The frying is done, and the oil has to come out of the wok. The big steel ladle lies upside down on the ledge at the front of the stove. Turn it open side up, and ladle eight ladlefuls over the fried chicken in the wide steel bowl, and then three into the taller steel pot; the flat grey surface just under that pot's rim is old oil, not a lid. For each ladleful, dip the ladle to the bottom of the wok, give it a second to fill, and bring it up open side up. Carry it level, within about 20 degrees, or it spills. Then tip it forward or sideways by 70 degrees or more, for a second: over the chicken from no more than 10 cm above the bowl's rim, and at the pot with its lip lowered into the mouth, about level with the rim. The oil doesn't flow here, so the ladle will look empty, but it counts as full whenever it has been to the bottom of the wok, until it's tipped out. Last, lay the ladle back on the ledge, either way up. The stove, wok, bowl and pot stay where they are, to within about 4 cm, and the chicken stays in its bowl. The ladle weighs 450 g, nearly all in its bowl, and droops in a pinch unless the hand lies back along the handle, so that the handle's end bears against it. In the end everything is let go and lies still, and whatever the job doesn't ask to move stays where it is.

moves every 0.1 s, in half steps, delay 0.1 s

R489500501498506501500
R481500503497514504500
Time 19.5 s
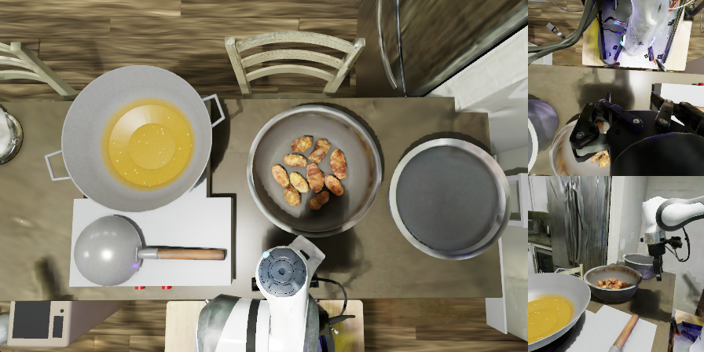C584 R511700204508596472401505491088e497616106

R460500506493528508500
R444500510490538510500
R434496513486546512500
R431494515484552513500
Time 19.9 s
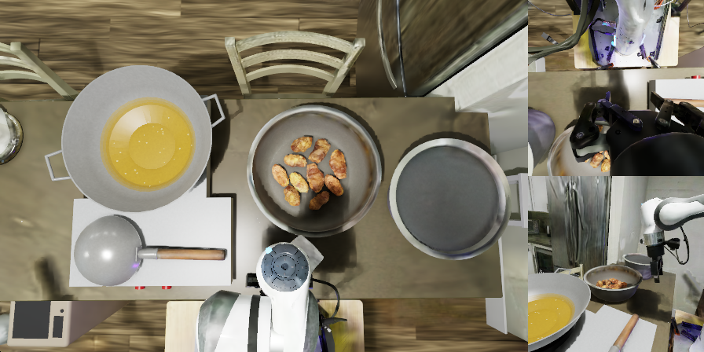C584 R504702205498595469400500506088e497615108

R430492518483554514495
R430492518483554514495
R432494517481554515494
R432494517481554515500
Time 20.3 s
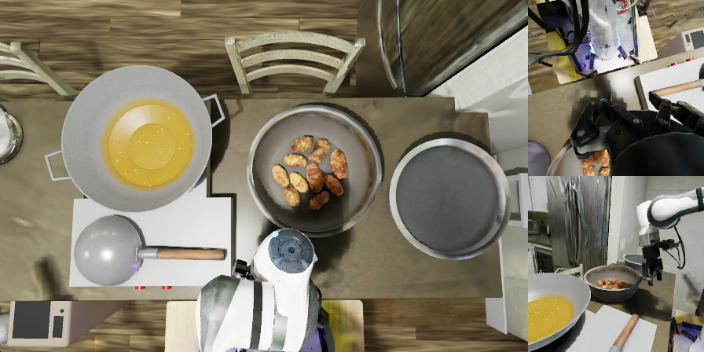C584 R492703207480592466407493536082e497613114

R431496515483554514500
R431496515483554514500
R432498517483554514500
R432504517484554513500
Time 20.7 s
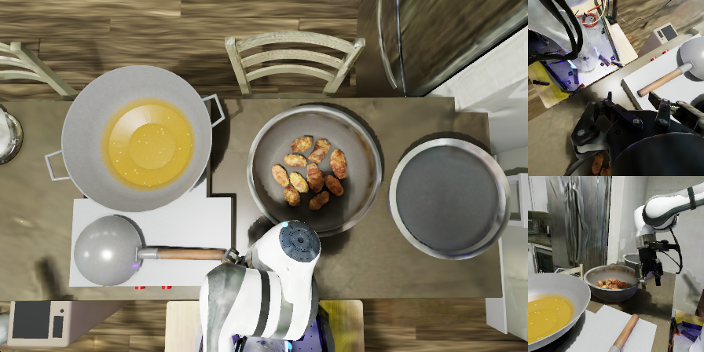C584 R481703209464587466420490559082e496612117

R432510517484556513495
R433516519486556512495
R434520518487556514495
R434522518487556514500
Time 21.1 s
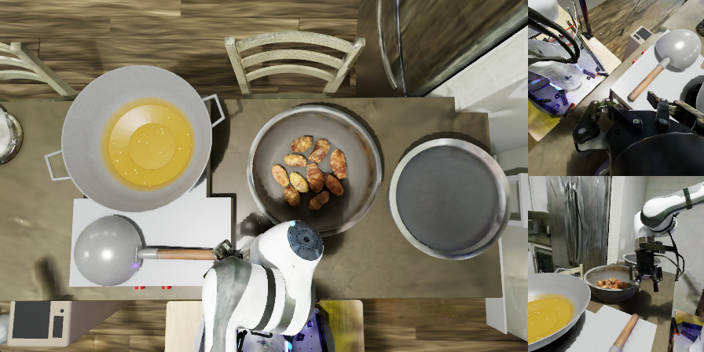C584 R472705211450581469436490576077e496612118

R436524517489556513500
R436526517488558511500
R437526514488558511500
R440526510488558511500
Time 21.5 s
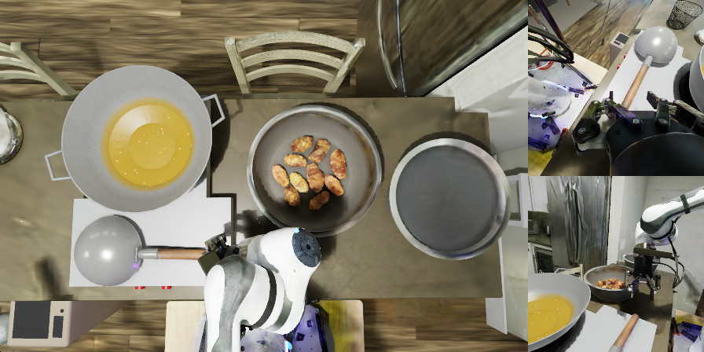C584 R461709214437575478459492591076e495612117

R441528509490558510495
R444530510490558510495
R448532508491552509495
R455532504493544508500
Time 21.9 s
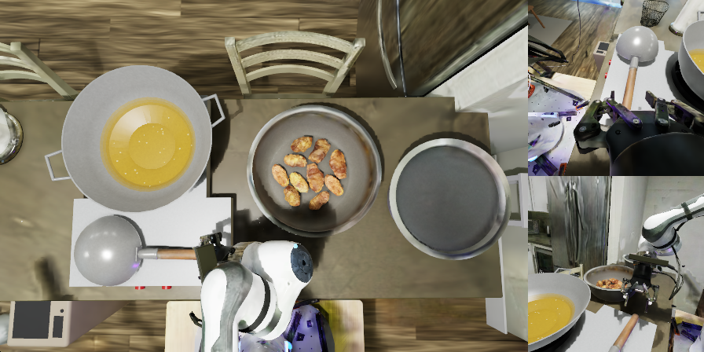C584 R452714217428569492485497599071e494613115

R461530503494536506500
R471520502495526503500
R476516502496518502500
R480512504500512500500
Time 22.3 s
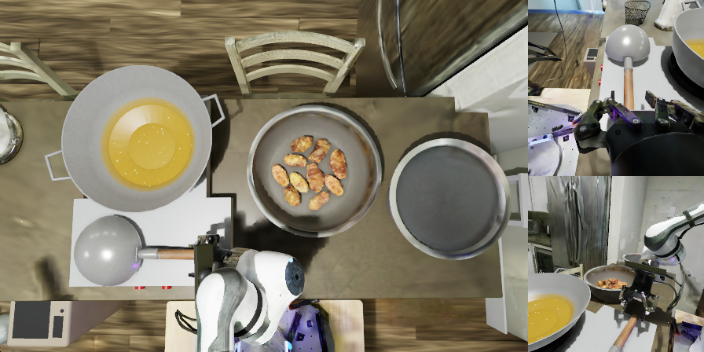C584 R447718217426567499498500600070e493614113

R482512505500510500500
R482514505500508500500
R482514505500506500500
R482516505
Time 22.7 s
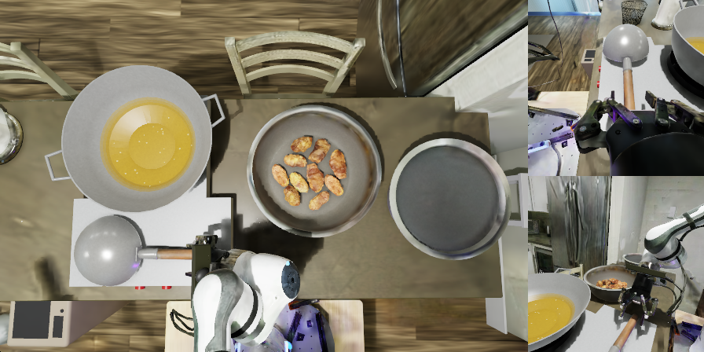C584 R445720217425566501501500600070e493614114

R483518507
R488514507
R491510505e492498507
R494506506e492500502
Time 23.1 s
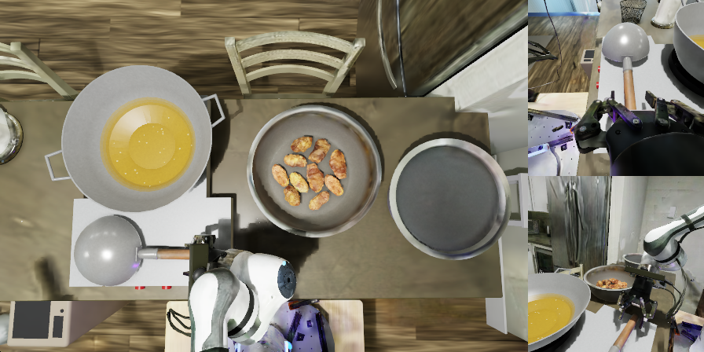C584 R444722217425566501502501600070e493613115

R497504506
R500504509
R503504510
R502504508
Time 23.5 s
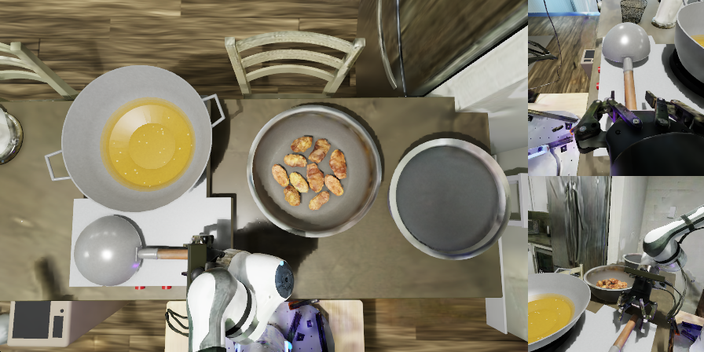C584 R443722217425567501502500600070e493613115

R503502505
hold
hold
hold
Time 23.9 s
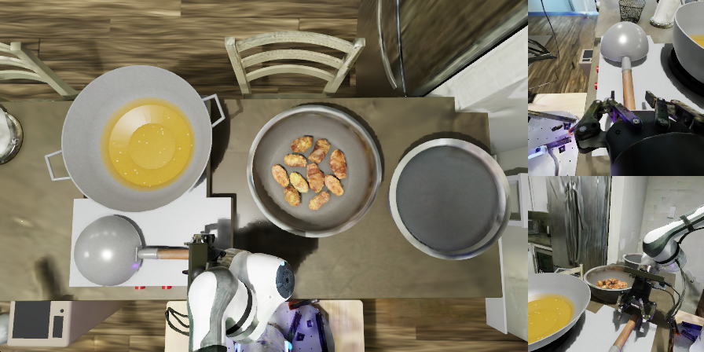C584 R443722218425567502503500600070e492613115

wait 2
R497512504
R498524508
R498536508500500500492
R498542505497500499492
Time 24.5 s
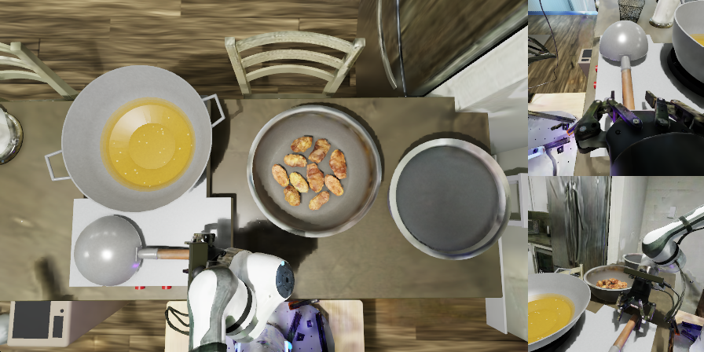C584 R443724219426567503503499600068e492613118

R499540503497500499494
R498534501
R496522502
R496518502
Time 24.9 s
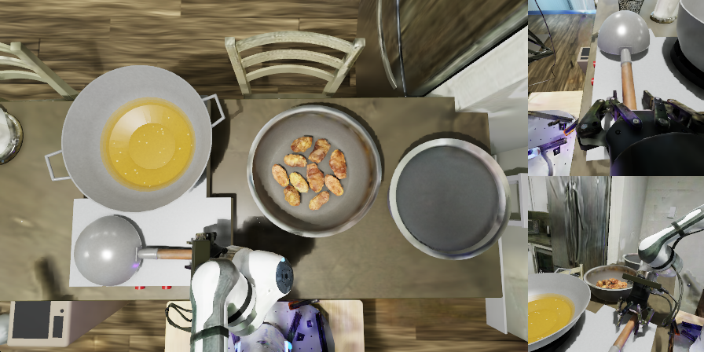C584 R444730219426567502503500600062e492611123

R496516502
R496518502
R496518500
R496514500
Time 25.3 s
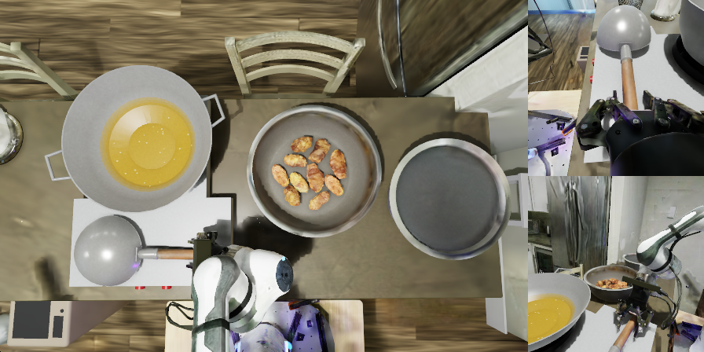C584 R444732219426567503504500600062e492611126

R496512500
R494506501
R494502501
R494500501500498500460
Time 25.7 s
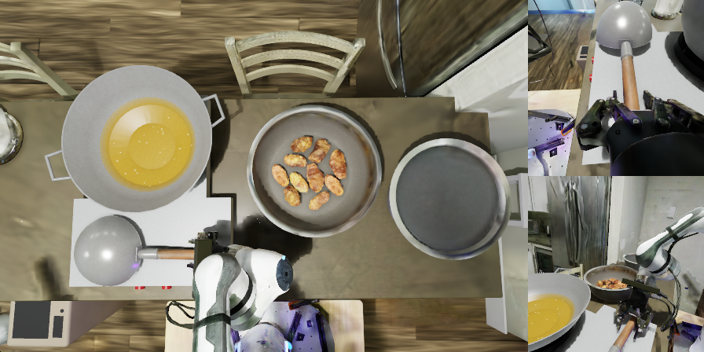C584 R444734219426567502503500600062e492611127

R494498501500498500460
R494498501500498500460
R494498501500498500460
R494498501500498500462
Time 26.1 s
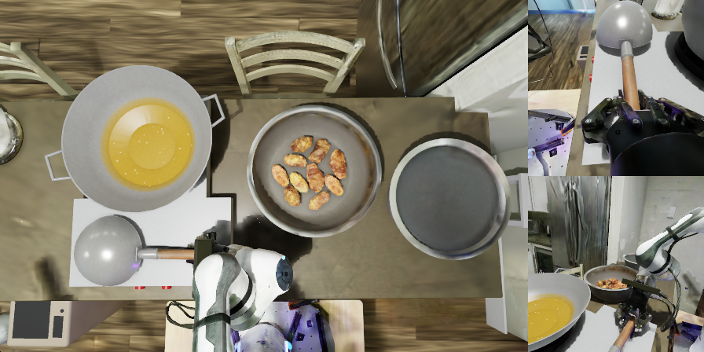C584 R444734219426567502503500600030e492611128

R496498502500500500470
R496498502500500500470
R496498502500500500470
hold
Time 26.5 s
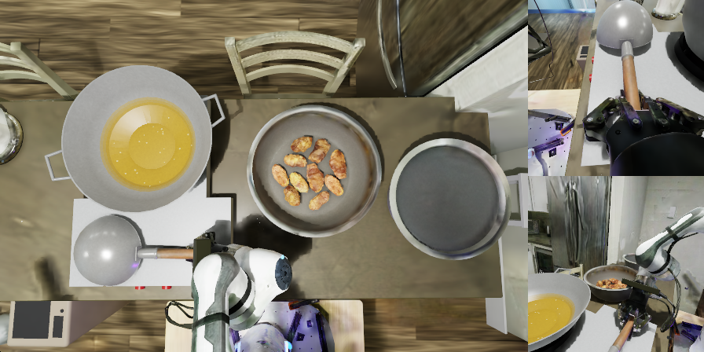C584 R443734219426567502503500600031e492610128

hold
hold
hold
hold
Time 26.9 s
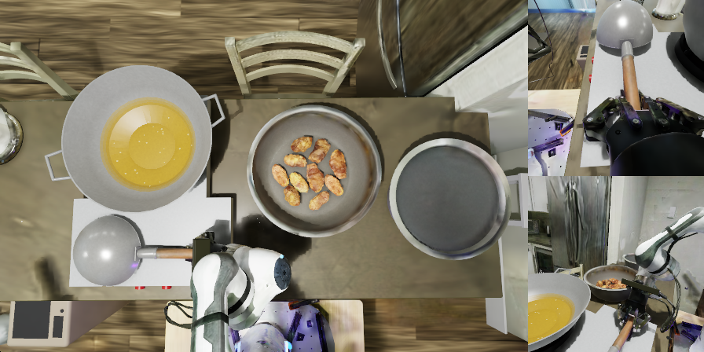C584 R443734219426567502503500600031e492611127

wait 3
R499480498
R497460499
R490420499
R485384497
R476354493
R469340485
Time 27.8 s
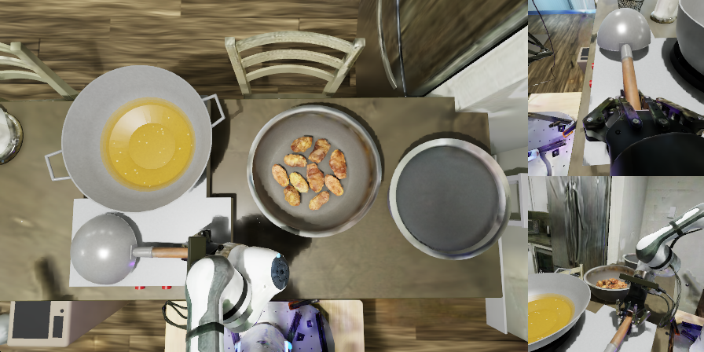C584 R440723221426567502503501600031e492612120

R465342469509498500490
R461350458518494499490
R471354452529492498490
R482352451538488498490
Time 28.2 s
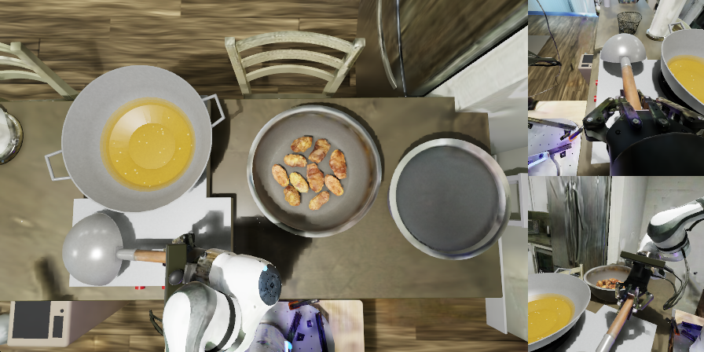C584 R434702219425566505501493600031e493618103

R493346458539488497490
R500340466539490497490
R506338478540490498490
R510338490541490500490
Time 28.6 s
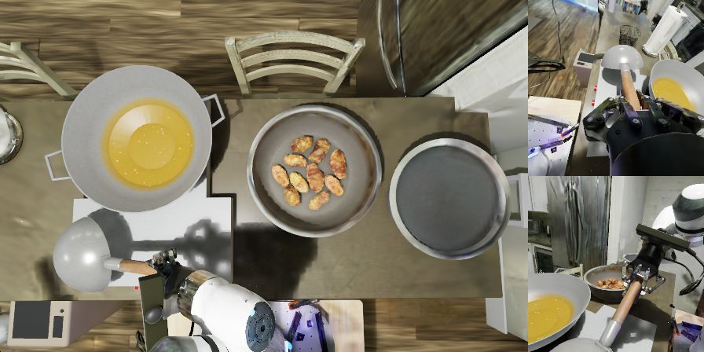C584 R432681216427566515494472596030e495627088

R519346510543490499490
R526356527547488499490
R532382546545486498490
R537404559542488497490
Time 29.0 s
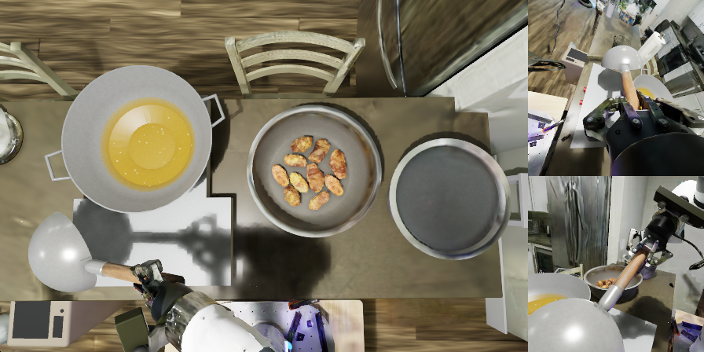C584 R435659219425561526489449585030e496631083

R542428577539490497490
R543442591539492497490
R544456601537492496490
R544464606535492497490
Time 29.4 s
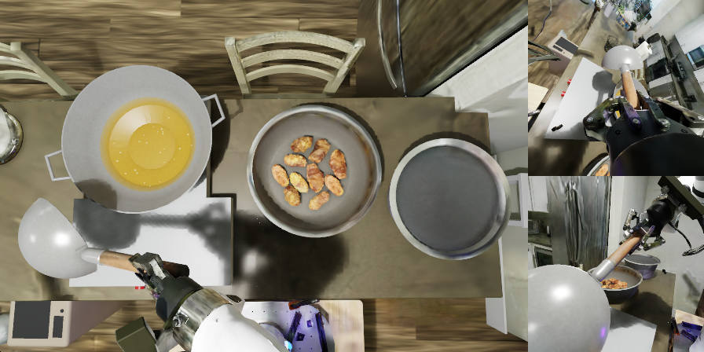C584 R440652228425557533485436575030e497628087

R543470607535492497490
R541472608534492500490
R538474607535492501490
R534474604535492501490
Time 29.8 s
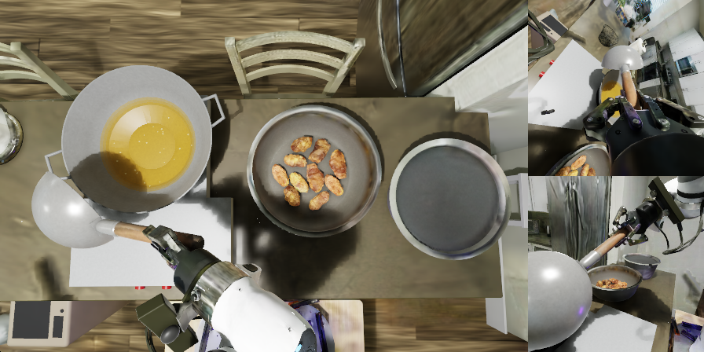C584 R447652244425553540480424562030e498621097

R533476605535492501490
R532478603537492500490
R530480604537492500490
R532482603536490499490
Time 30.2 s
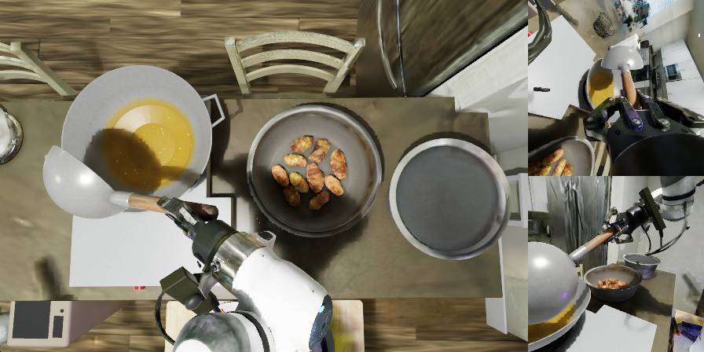C584 R453653258424547545476416548030e500616108

R531488602538490498490
R531492602538490498490
R528502601538490495490
R526510597540490494490
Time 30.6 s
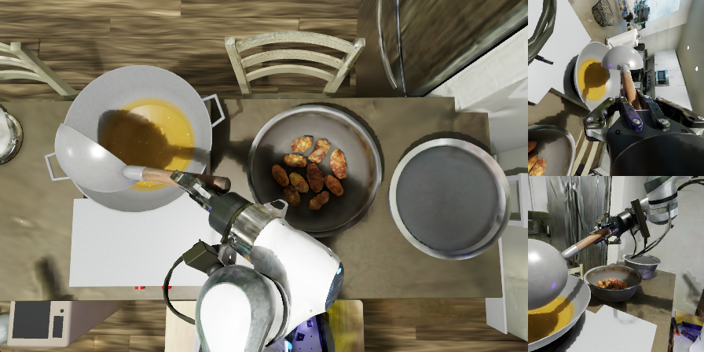C584 R457656269423543548472410535030e501612119

R522522590544490492490
R521530584544490492490
R518540574543488490490
R516544567544488489490
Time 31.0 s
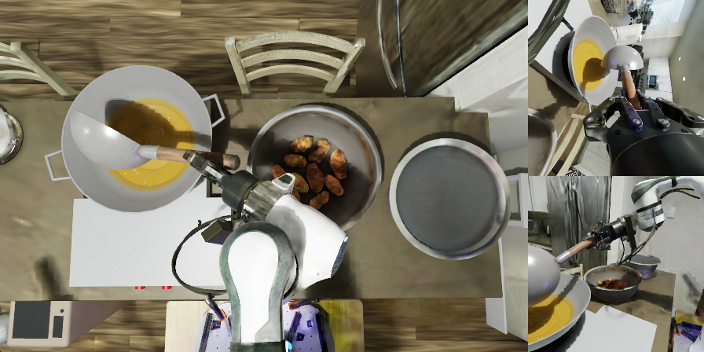C584 R461666281423537552464408513030e501610133

R514548559545486491490
R510550552546484493490
R506550540549482494490
R504546532552478494490
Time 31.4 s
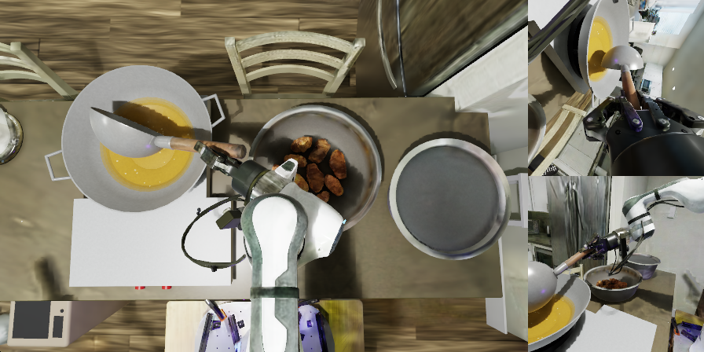C584 R463680287422532553457410492030e500610145

R501532522555476497490
R501520515558476498490
R502504512560476501490
R505502509561476499490
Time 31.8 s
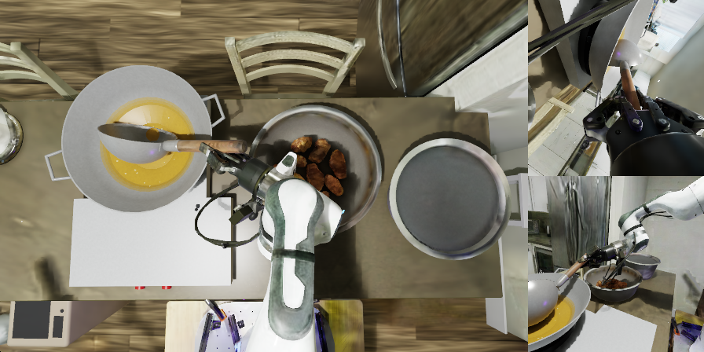C584 R462687289416521551457417465030e500611155

R507502508560476497490
R508504507560476497490
R509506509559478495490
R509510509559478495490
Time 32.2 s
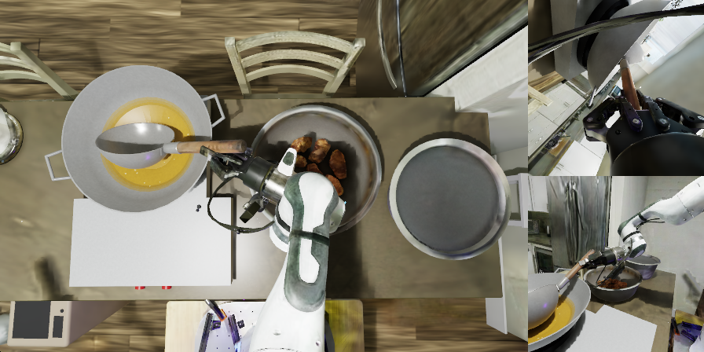C584 R462688288412511545461429441030e500613162

R510512510559478495490
R513512511559478495490
R513512511559478495490
R515512510560478497490
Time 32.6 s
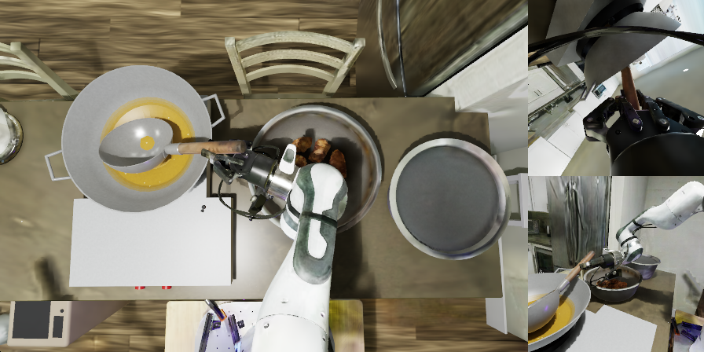C584 R462690289407501536468451419030e501617172

R516512509559478495490
R517514506559476495490
R517514506561476494490
R519512506561476494490
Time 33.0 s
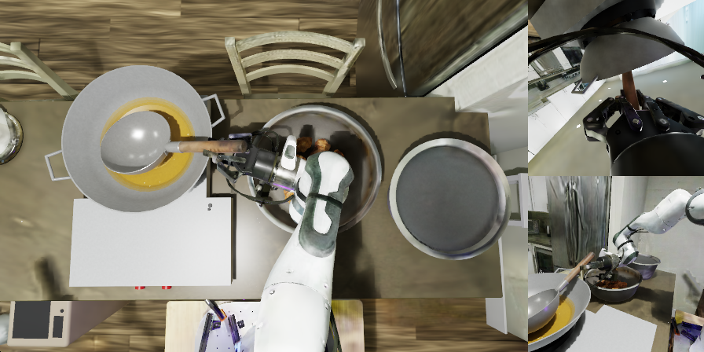C584 R462692290404494526476475406030e501622182

R518510504555478497490
R518506504549480498490
R517504502536486499516
R514500501524490498516
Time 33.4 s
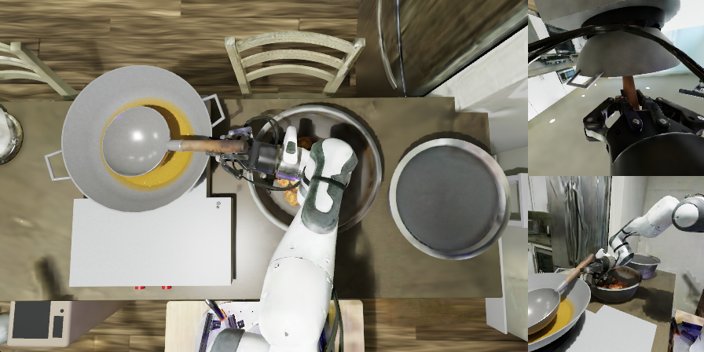C584 R463694291402491518483494402034e502627188

R512496498516494500516
R511492492512494500509
R511488487510494501500
R511488487508494502500
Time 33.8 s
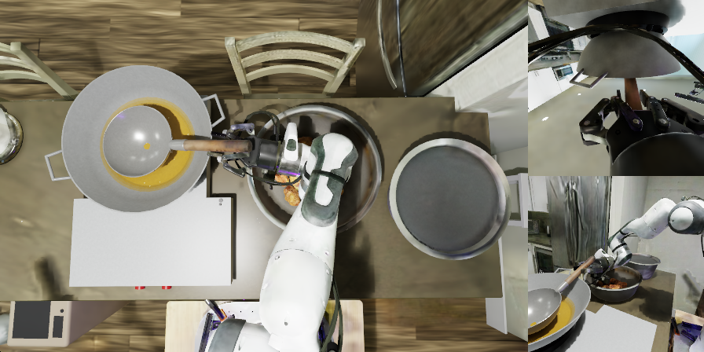C584 R463694291402492517484497401046e503628190

R510490490505496502500
R508494493
R503498496
hold
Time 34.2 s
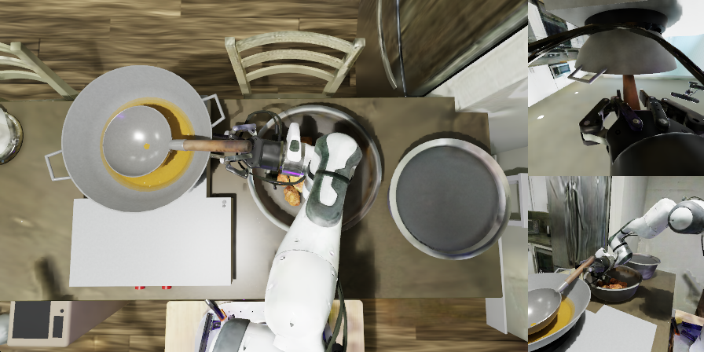C584 R465693290402491515485500401046e504628190

hold
R514510497499500494523
R531518494499500485523
R558526493496500472521
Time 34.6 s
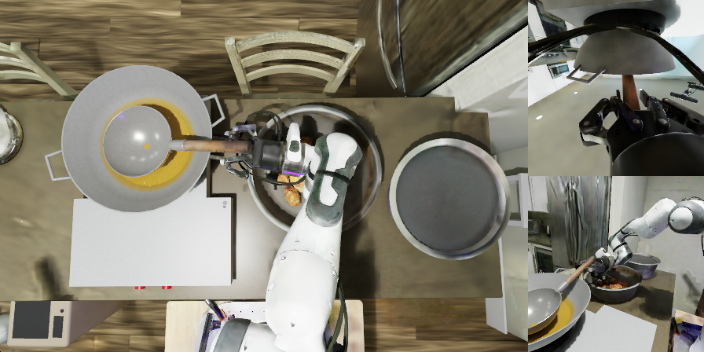C584 R466694289401492513487500401059e505628190

R579530493495502462511
R580516497493504454500
R575498500492506448500
R553474501490508444500
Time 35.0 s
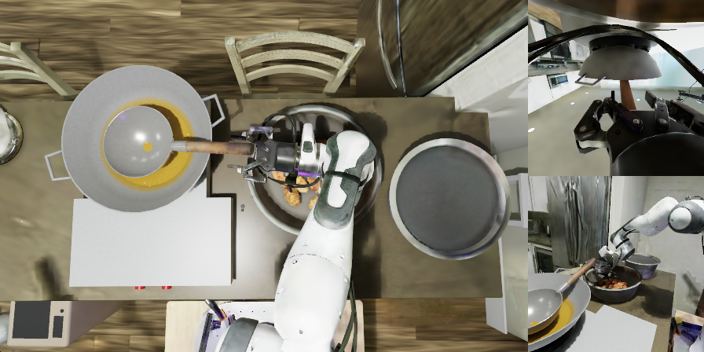C584 R477699287401512511489501401070e506626187

R533456502491508441500
R506446503491508441500
R489442504491510441500
R473452506492510443500
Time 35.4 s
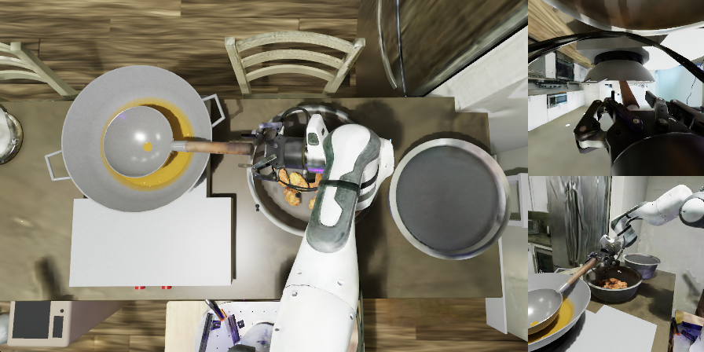C584 R481692287411544509490501400070e503620177

R465460508490510444500
R457482510491510446500
R454498512492512445500
R456518511494512451500
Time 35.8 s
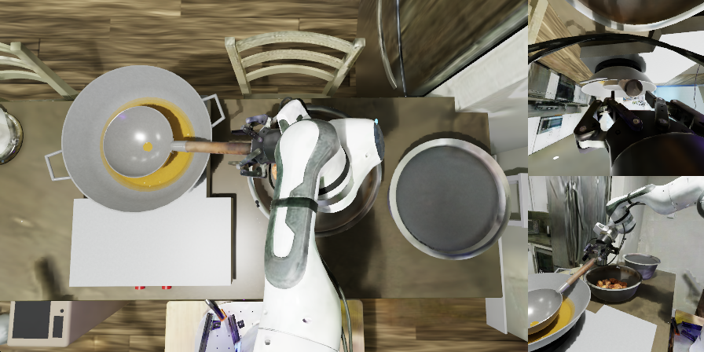C584 R476689288425566507490500400070e500616171

R462526510496510459500
R471528509496510468500
R483524507498510476500
R490520508498512480500
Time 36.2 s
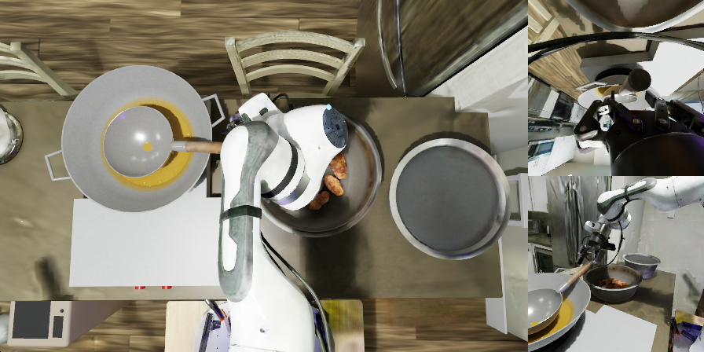C584 R470694289439579505491499400070e497616169

R492518507500512484500
R492518507499510487500
R491520505500510488500
R491522505500510488500
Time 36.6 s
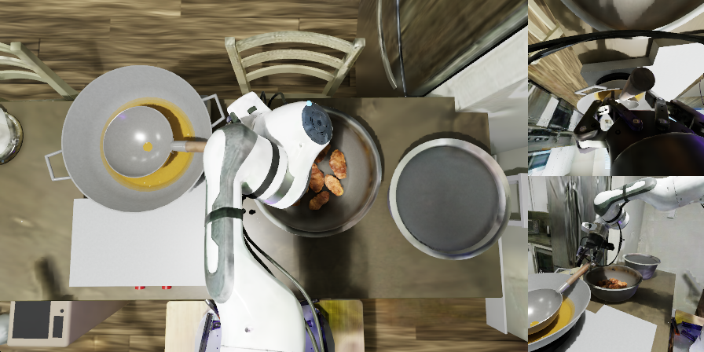C584 R469696289445584505490499401070e496616169

R489522506500510488500
R491518505501510493500
R491512505502510495500
R496508505501510497500
